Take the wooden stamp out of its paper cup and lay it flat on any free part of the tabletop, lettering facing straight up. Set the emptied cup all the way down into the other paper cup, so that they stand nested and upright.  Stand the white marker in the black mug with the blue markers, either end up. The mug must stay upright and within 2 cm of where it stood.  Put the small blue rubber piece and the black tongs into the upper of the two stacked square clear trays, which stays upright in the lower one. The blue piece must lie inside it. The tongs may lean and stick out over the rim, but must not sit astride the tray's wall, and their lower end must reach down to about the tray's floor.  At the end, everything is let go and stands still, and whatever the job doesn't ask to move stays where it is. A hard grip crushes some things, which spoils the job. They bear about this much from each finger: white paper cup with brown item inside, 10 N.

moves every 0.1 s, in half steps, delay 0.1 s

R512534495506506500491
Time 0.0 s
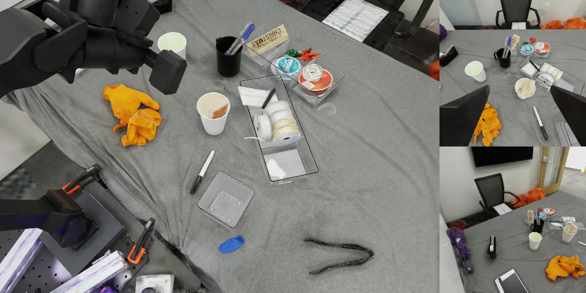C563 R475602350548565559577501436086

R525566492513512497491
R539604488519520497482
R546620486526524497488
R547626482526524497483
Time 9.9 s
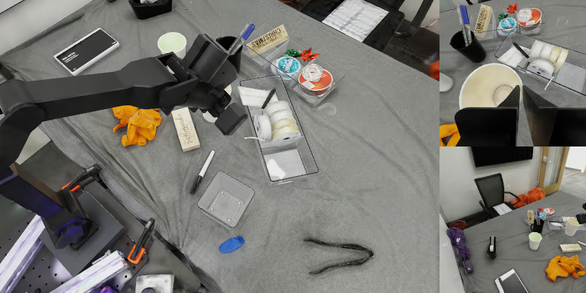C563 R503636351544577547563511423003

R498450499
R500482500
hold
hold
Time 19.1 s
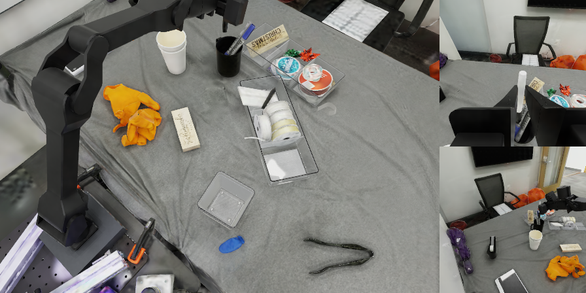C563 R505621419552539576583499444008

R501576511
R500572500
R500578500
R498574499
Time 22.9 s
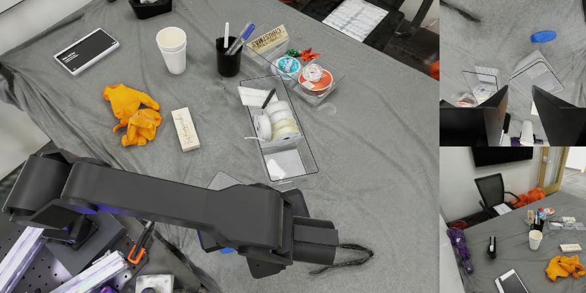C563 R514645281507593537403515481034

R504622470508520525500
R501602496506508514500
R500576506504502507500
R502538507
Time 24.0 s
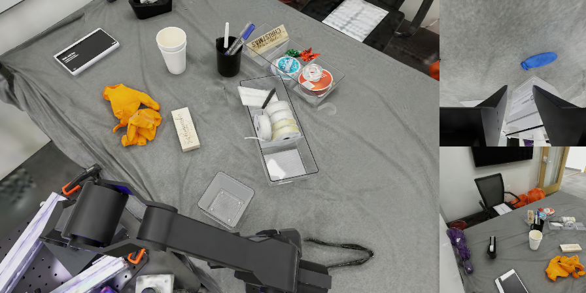C563 R515670277497591542400499493034

R510556509500494500492
R510552509500496500492
R505536505500500500492
R502524501500500500494
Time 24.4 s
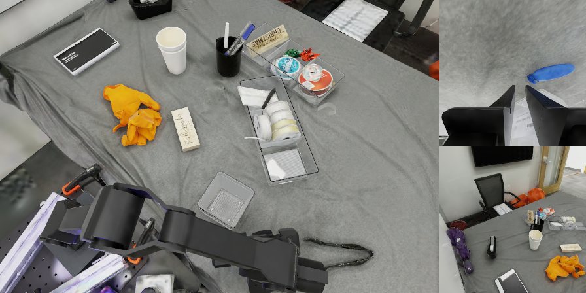C563 R516680278495591542400499490017

R500510500500500500492
R500504500500500500495
R500502500502500501540
R500500500500500500540
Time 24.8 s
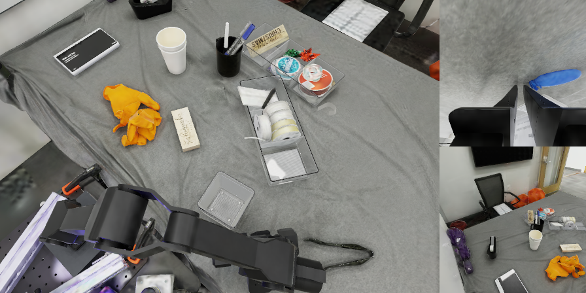C563 R516682279495591542400499490011

R500500500500500500540
R500500500500500500540
R500500500500500500529
R500500500500500500519
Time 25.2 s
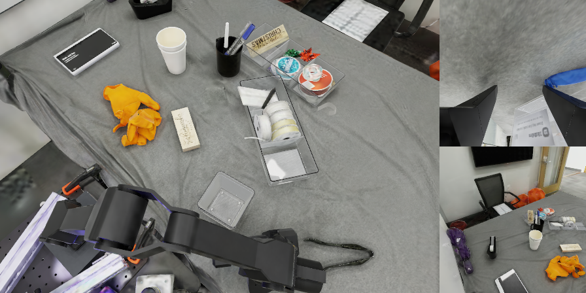C563 R516682279495591542400499490073

hold
hold
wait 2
R489480495498506501495
R478458490496514501495
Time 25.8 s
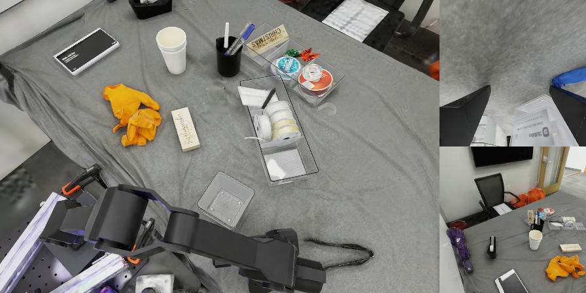C563 R516681278496591542400499491081

R457464484487530501492
R440482483481544503492
R442496484481544503495
R450494484485540502492
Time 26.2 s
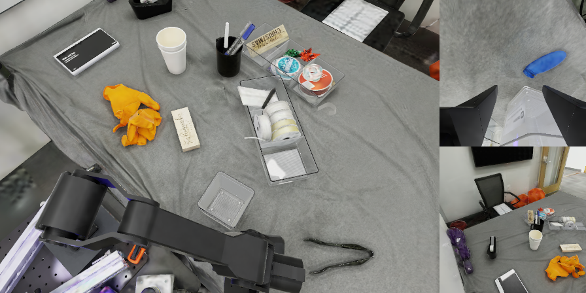C563 R507675275502595533401498513065

R473494492492520500492
R490498497496506499492
R501498498500500500493
R501500498500500500492
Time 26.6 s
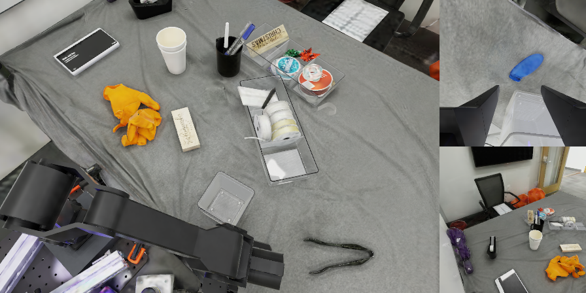C563 R502674274506596526403499526050

hold
R500500500500500500496
R500498500500500500495
hold
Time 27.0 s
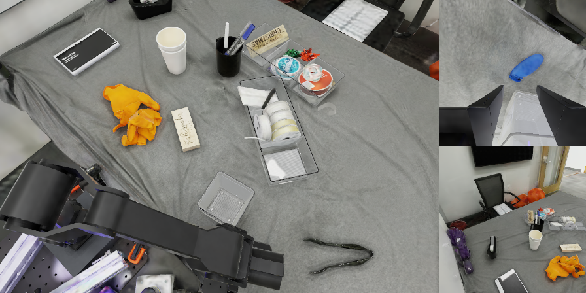C563 R502675274506596526403499526044

hold
hold
hold
R501504502507524496500
R503508503515546492500
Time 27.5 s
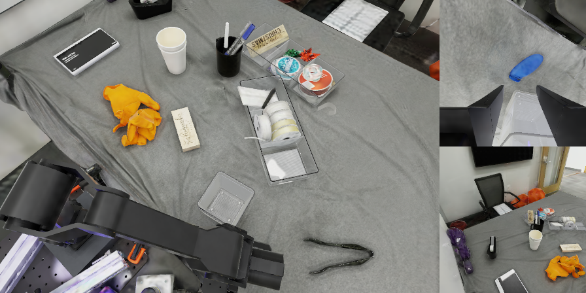C563 R502675274507596527404499527045

R501516502520562489500
R502518501522562489500
R502526501514542494500
R502534501507520498500
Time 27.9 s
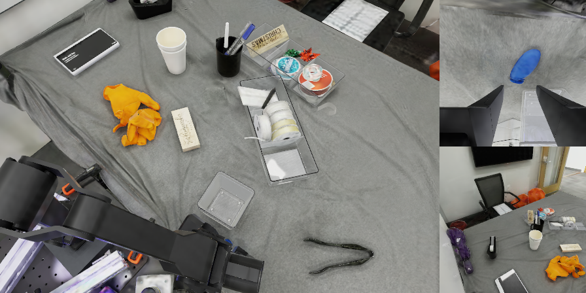C563 R503678274524592531422499562045

R501530502
R498522499
R500508500
hold
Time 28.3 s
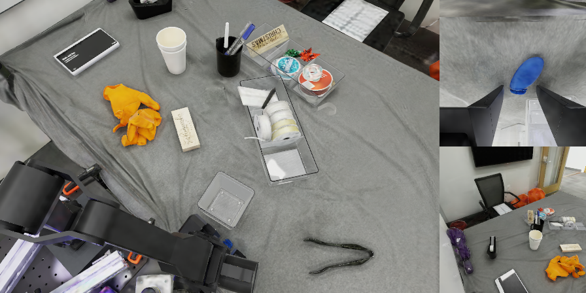C563 R503682275527591531425499566045

hold
hold
R500502500500500500495
R500502500500500500495
R498502499500500500495
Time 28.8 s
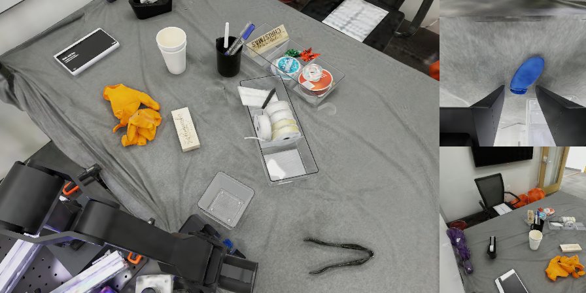C563 R503682275527591532425500566040

R498502499500500500495
R500502500500500500495
R498502499500500500495
R498502499500500500495
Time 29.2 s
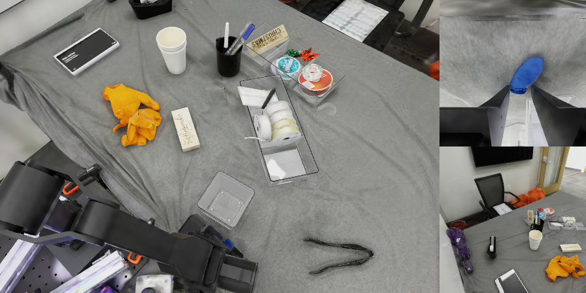C563 R503682275527591532425499566029

R500500500500500500495
R500500500500500500495
R500500500500500500495
R500500500500500500495
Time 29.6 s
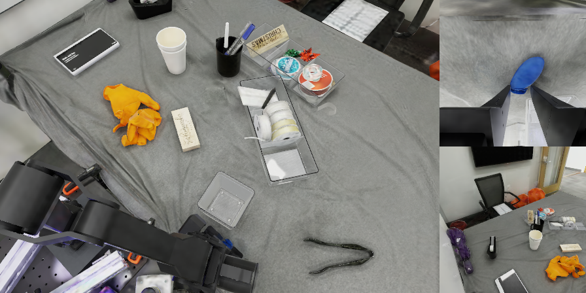C563 R503682275528591532425500566027

R500500500500502500495
R500474500500500500508
R498448499
R502440501
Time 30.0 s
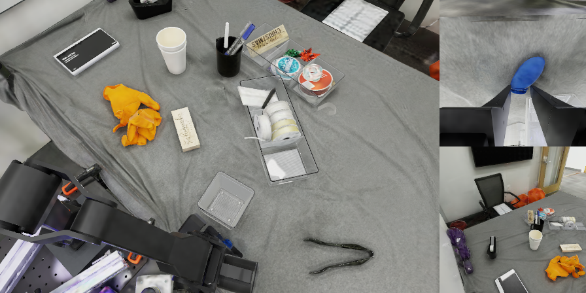C563 R503680275527591531425499566026

R501446502
R502468501
R502486499
R502496499
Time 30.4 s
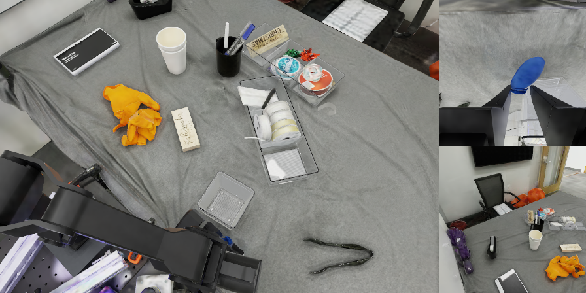C563 R503672275527591531425499566026

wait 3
R499458502
R498414506498500501500
R501374519495498505500
R501360532492496508500
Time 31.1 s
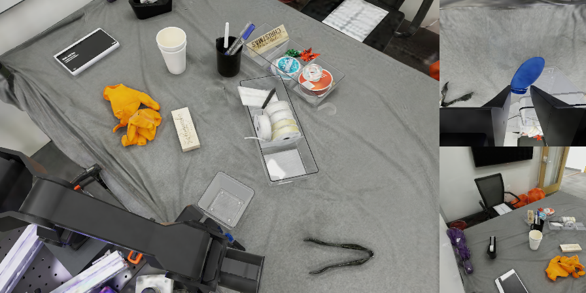C563 R503661275526591531425499566026

R506374566484490512500
R510396596479484517500
R513474608477482516500
R514544599479482515500
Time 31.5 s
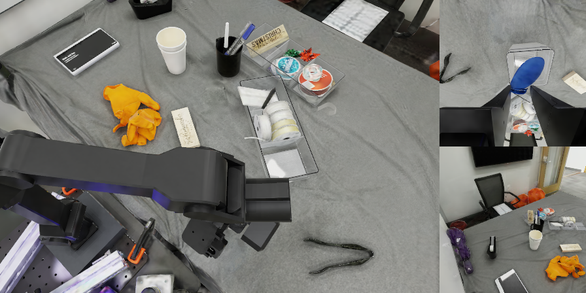C563 R505638290516596521419500559026

R511596557487490509500
R507610521495498503500
R504612501
R504604501
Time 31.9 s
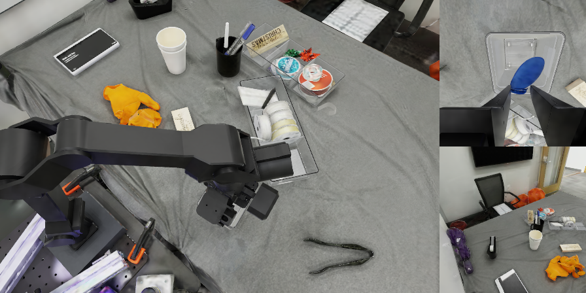C563 R506656300509599515416500554026

R502582501
R502566501
R502532501500500500514
R500508500500500500509
